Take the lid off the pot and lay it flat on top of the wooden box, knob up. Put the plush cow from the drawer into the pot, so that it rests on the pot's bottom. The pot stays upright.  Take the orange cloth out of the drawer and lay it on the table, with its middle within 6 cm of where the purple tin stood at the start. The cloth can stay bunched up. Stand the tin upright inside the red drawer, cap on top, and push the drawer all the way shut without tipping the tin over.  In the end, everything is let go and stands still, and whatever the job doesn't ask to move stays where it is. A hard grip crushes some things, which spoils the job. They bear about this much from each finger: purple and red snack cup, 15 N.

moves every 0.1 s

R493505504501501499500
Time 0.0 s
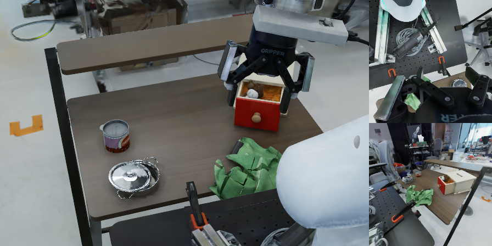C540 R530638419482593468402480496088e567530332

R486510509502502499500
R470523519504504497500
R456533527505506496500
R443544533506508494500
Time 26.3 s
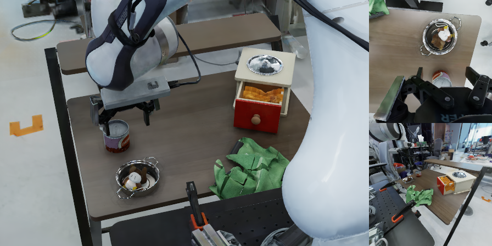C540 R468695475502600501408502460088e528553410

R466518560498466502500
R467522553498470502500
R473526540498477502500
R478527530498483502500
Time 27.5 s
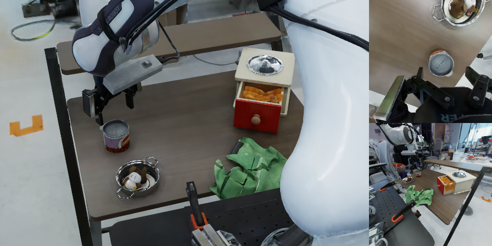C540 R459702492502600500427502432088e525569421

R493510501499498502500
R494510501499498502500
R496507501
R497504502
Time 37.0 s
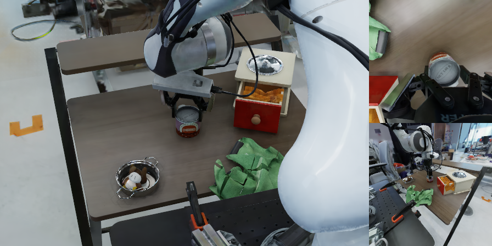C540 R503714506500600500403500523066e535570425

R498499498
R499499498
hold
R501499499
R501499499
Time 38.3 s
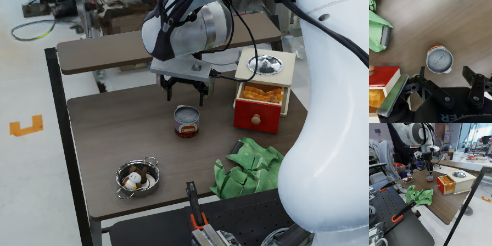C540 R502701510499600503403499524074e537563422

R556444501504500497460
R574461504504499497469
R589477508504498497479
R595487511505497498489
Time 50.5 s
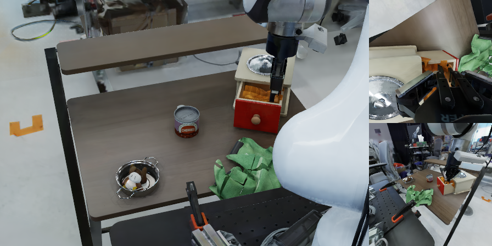C540 R557701510495598479477479405013e574568426

hold
hold
hold
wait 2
R498498496499500500490
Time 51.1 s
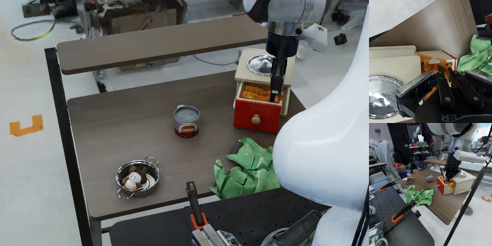C540 R557700510495598479477479405013e574567426

R496494490497500501490
R494487488493500502490
R494481487489500503490
R494475493487501504490
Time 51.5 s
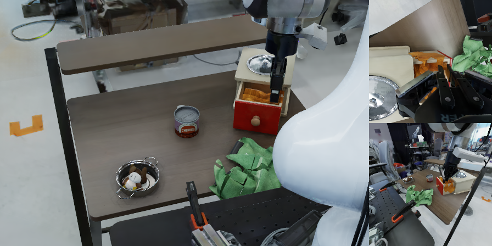C540 R557698507495597475478474406013e574566426

R494472500486501505490
R493472506487501505490
R491475509489501505490
R490487510492501505490
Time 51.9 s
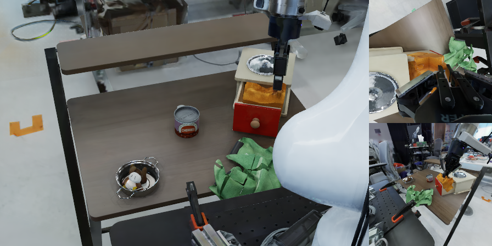C540 R557687505494592462478462410013e573566426

R490498510495501505490
R491505508497501504490
R491507507498501504490
R491506506498501504490
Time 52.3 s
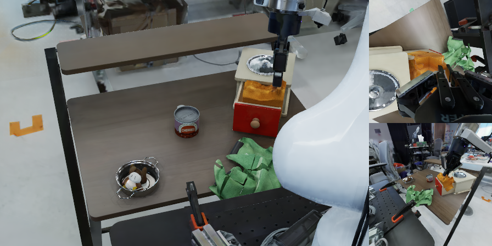C540 R557686506493592461479460411012e573568427

R491505506498501503490
R493504507
R497502507
R500500505
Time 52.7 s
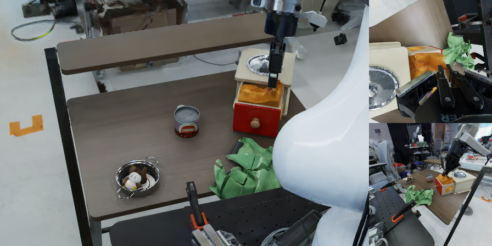C540 R554688507490591459479458412012e573571428

R502499503
R502498501
R502498499
R501499498
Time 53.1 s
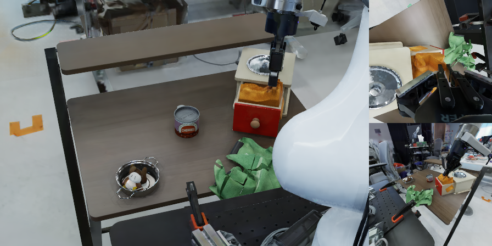C540 R555688508490591459479458412012e572572429

R501500498
R500499498
R500499498
R500499498
R500499498
R501499498
R501499498
R501499498
R500499498
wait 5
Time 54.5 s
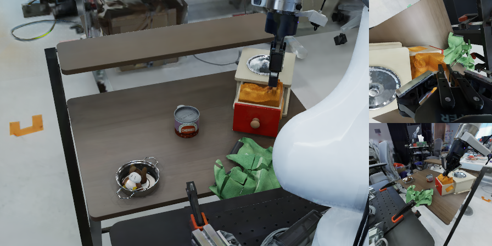C540 R555687507491591459479458412012e572571429

hold
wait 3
R499495498
R498488495
R497478494
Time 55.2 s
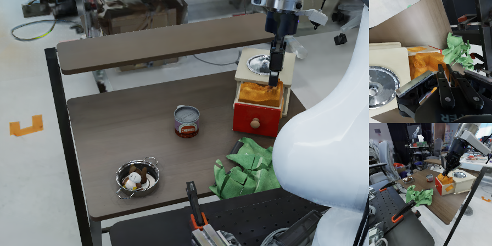C540 R555686506491591459479458412012e572569428

R496469494502501500490
R496460495
R496454495502501500490
R496448494503500500490
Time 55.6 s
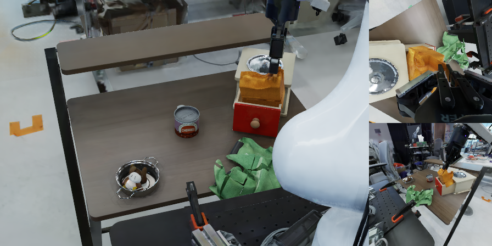C540 R554677506491592461479460411012e571564425

R495444494504500499490
R491443493505500499490
R486444492506500499490
R472458489504510498490
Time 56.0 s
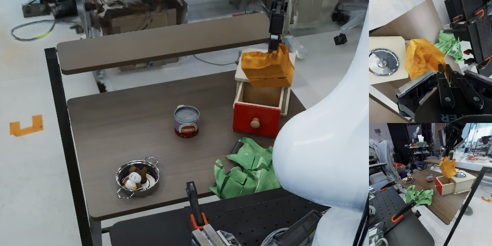C540 R551659506492594467478466408012e569553417

R459473487502520498490
R443492485501530498490
R431506487502535498490
R424513488502538497490
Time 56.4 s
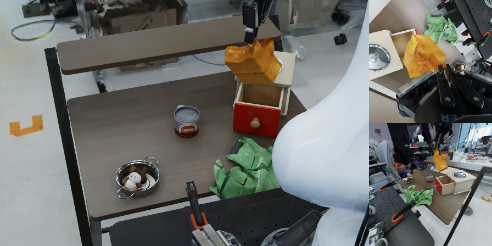C540 R535655503484595471454467418012e565547411

R421514487502539497490
R421512487502539497490
R423509488502539497490
R424508488502540497490
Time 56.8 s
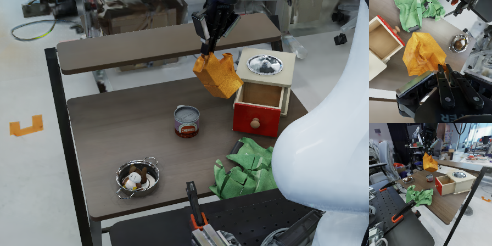C540 R513659499478595479428469438012e559544409

R424508488502540497490
R423508488501540497490
R423508489501540497490
R423509490502540498490
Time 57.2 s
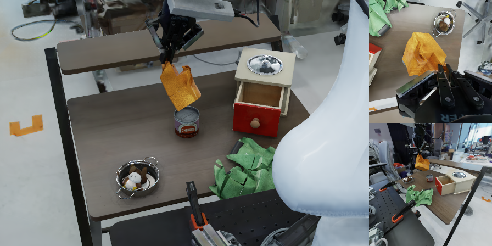C540 R487662495474596491407473475012e550543406

R423509491502540498490
R430516492502540498490
R436522494501540498490
R451534498501528498490
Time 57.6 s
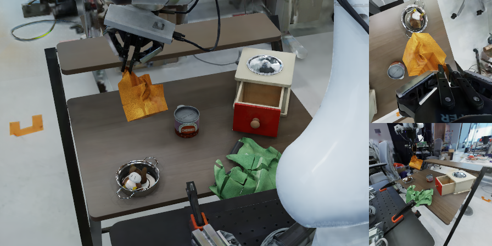C540 R467666490474597502404474513012e540543404

R463544501501516498490
R477545505501507499490
R485542509501504499490
R489532511
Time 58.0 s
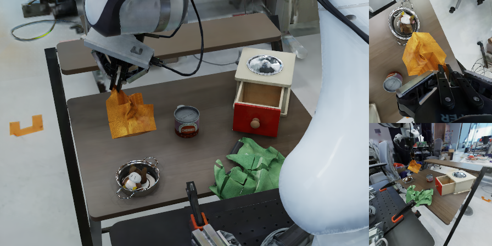C540 R461676488475597504406475522012e535547407

R489524511
R487516510
R487512508
R487509508
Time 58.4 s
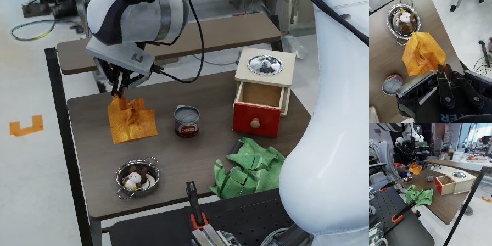C540 R462681489476597505406475523012e534550409

R487508507
R487507507
R487507507
R488507507
R488507507
R489507506
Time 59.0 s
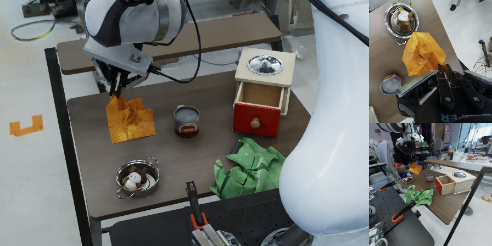C540 R460681490476597506406476523011e533551410

R492505505
R495503503
R498500502
R500498500
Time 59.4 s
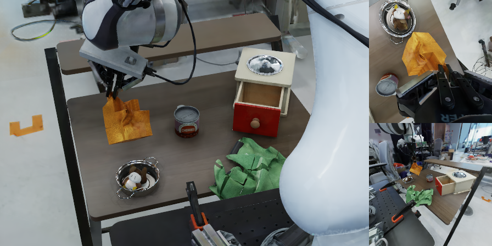C540 R458683491476597506406475523011e532553412

R501498499
R502498498
R502498497
R502498497
R502498497
R502498497
R502498497
R502498497
R502498497
R502498497
R502498498
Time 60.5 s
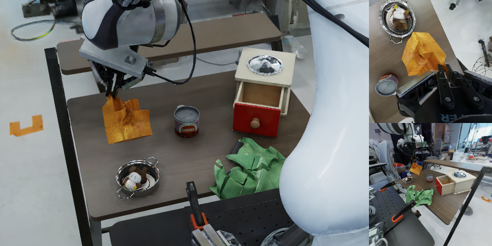C540 R458683491476597506406475523011e532553412

R502499498
hold
hold
hold
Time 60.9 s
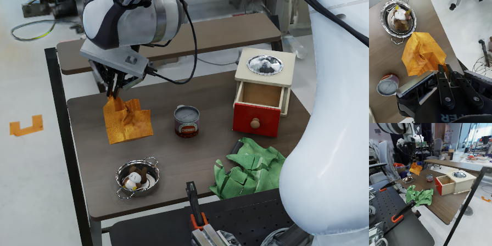C540 R459682491476597506406475523011e532552411

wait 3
R499505509
R498509517
R496518526
R492527533
R488536528
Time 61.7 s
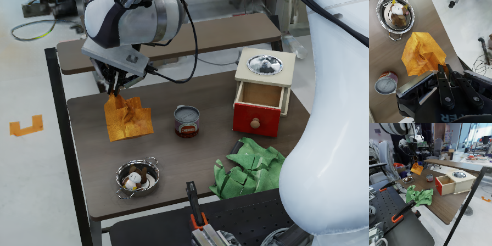C540 R459684495475597507406475524011e532555414

R485542520
R483544512
R481543508
R482537507
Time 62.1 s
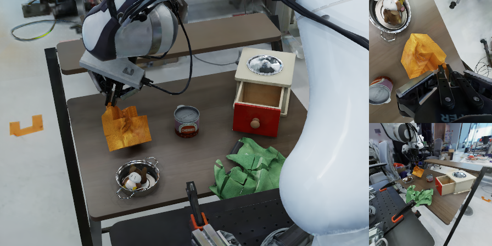C540 R456694496476597504406475524011e529562418

R484532508
R487526509
R490522509
R492518509
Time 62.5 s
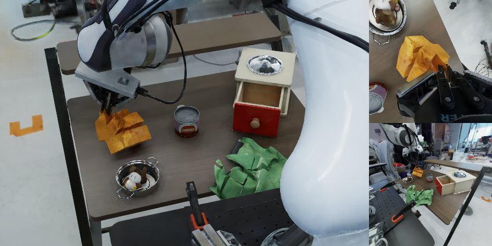C540 R453700495475597504406475524011e527567420

R494516509
R495514509
R496512509
R496511509
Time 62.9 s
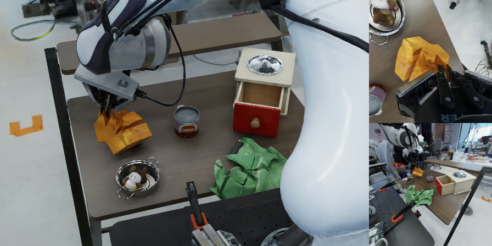C540 R452701495475597504406475523011e526568420

R496510509
R496510509
R496510508
R497507505
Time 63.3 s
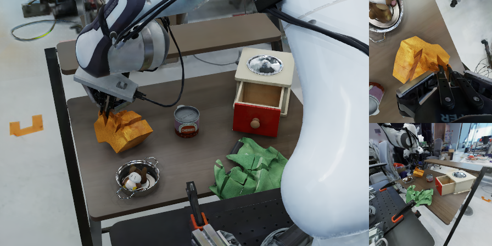C540 R452703497476597505406475523011e525569421

R498504503
hold
hold
R501498500
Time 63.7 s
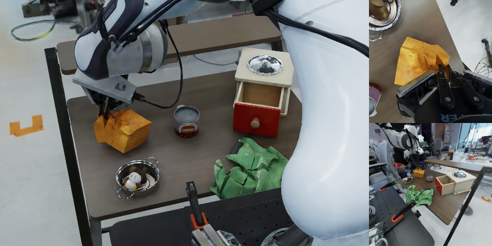C540 R451704498476597506406475523011e524571421

R501498499
R501498498
R501498498
R501498498
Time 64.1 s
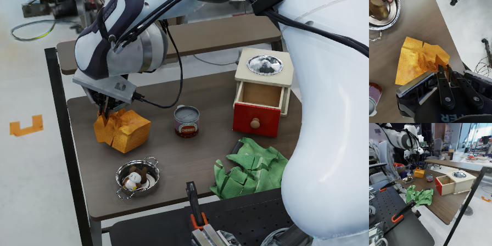C540 R451704498476597506406475523011e524571421

R501498498
R501498498
R501498498
R501498498
R501498498
R501498498
R501498498
R501499498
R501499498
R501499498
R501500498
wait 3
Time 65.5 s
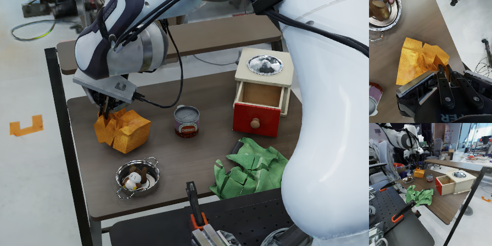C540 R451703497476597506406475523011e524570421

hold
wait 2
R500499500500500500523
R500499500500500500523
R500490500499500499523
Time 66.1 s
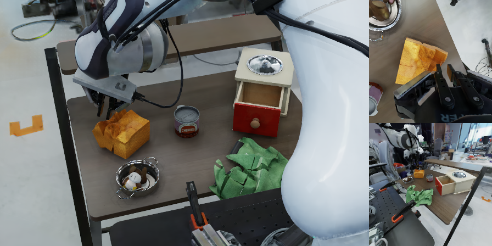C540 R451703498476597506406475523024e524570421

R501480500499499498514
R509471501498499496540
R517465502498499494540
R538472505498499492540
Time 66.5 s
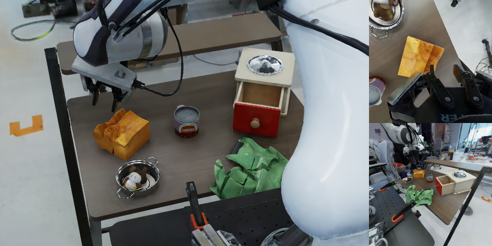C540 R453696498479598505405478522050e526566419

R556482508498499491540
R575493511498499490533
R586499513497498489524
R588501513497497489515
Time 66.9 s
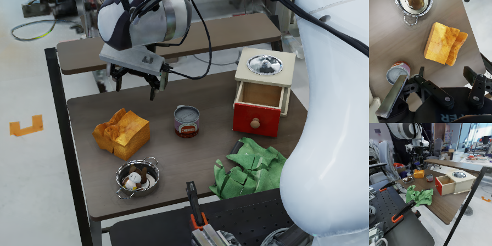C540 R474693503488599503404488524085e531561418

R585500513497496489506
R572502510498496491500
R560504508498496492500
R540514504498496494500
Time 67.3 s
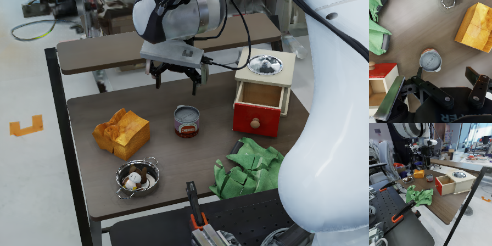C540 R498694507497600501403497524088e536559419

R525523502499496496500
R511526501499496498500
R502528503500496499500
R498525506501496500500
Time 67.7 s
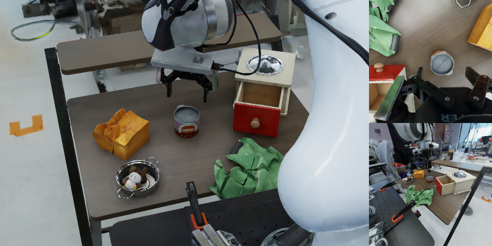C540 R503699504500600498403501524088e537560420

R497521510502497500500
R496516512502497500500
R496513513503497500500
R496510514503497501500
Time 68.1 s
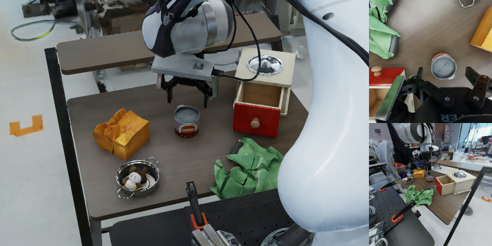C540 R503702504500600497403501524088e537562421

R496509514503497501500
R496508514503497500500
R496508513502497500500
R496508513502497500500
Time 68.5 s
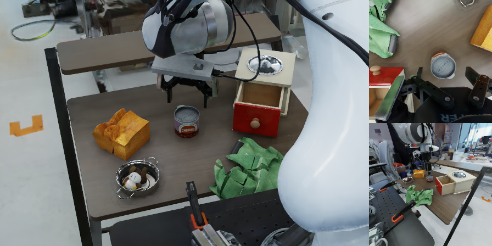C540 R503703505500600498403500523088e537562421

R497508512502497500500
R497506509
R498504505
R498501502
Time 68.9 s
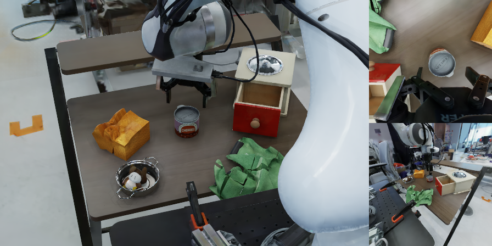C540 R502705507500600500402500521088e536565423

hold
R500497499
R501498498
R501498497
R501498497
R500498497
R500498497
R500498497
R500498497
R500498497
R500498497
R500498497
R500498497
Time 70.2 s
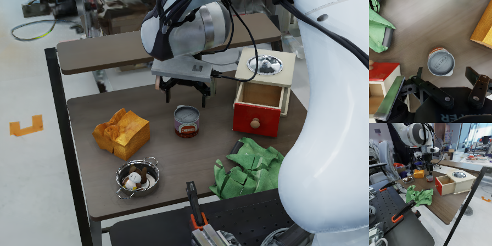C540 R502705508500600500402500520088e535565423

R500498497
R500499498
hold
hold
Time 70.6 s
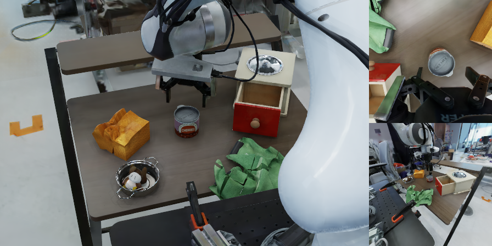C540 R502704507500600500402500521088e535565422

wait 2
R500507500500502500500
R500513500500504500500
R500520500500504500500
R500526502501503500500
R499527505
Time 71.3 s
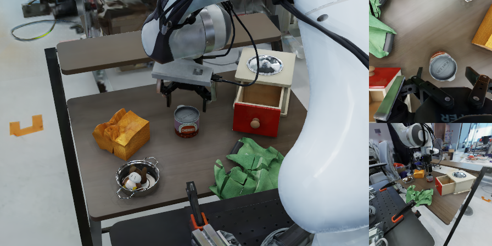C540 R502707505500600498403500522088e535565423

R499525507
R498521508
R498516510502502500500
R498512511502502500500
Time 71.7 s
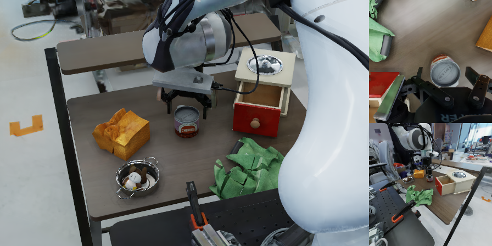C540 R503711504500600498403500522088e535567424

R497510512502502500500
R497509512502502500500
R498509512502502500500
R498509510502502500477
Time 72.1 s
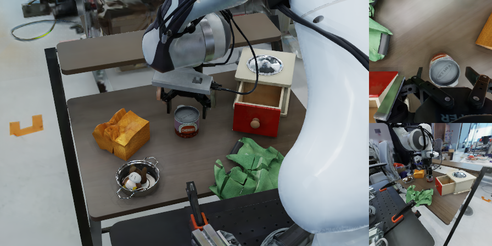C540 R502712506500600498403500523087e534569425

R499507507502501500477
R499504504501501500479
R499501501501500500490
hold
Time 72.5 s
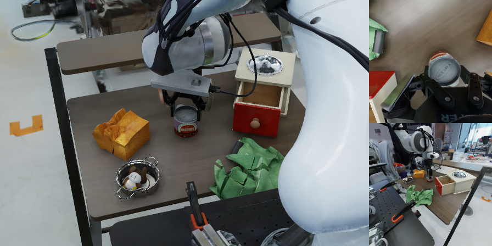C540 R502714507499600500403500524065e534571426

hold
R501499499
R502498499
R502498499
R501498498
R501498498
R501499498
R501499498
R501499498
R501499498
R501498498
R501498498
R501498498
R501498498
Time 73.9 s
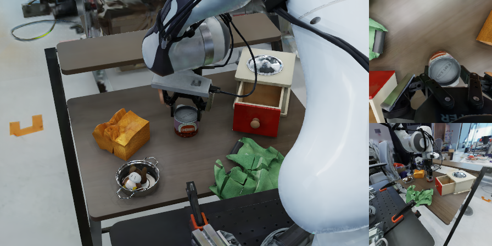C540 R502714507500600500403500524065e534571425

R500499499
R500499500
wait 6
R500490500
R500481500
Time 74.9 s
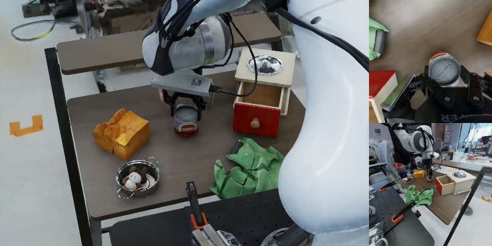C540 R502713507499600501403499524065e534569425

R501459499
R502440498
R512427496
R522420495497499499500
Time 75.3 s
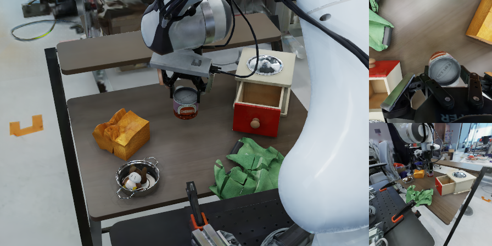C540 R502698510499600503403498524065e536561420

R543431496497499499500
R559445497497499499500
R575467499497499499500
R583484501496499500500
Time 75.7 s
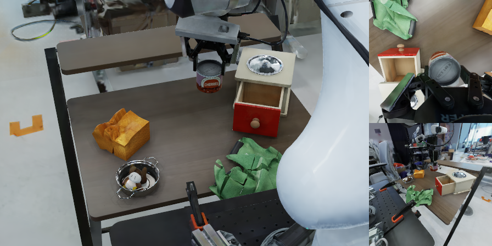C540 R516681511500600503403499524065e543551414

R578496502496499500500
R570500502497499501500
R552501502497499502500
R539501502498499502500
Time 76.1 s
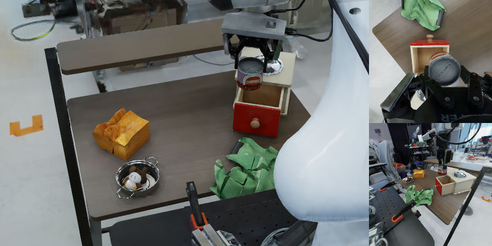C540 R543681513502600501403501523065e552549414

R524502502498500502500
R515505501498500502500
R506507501498500503500
R502510501498500503500
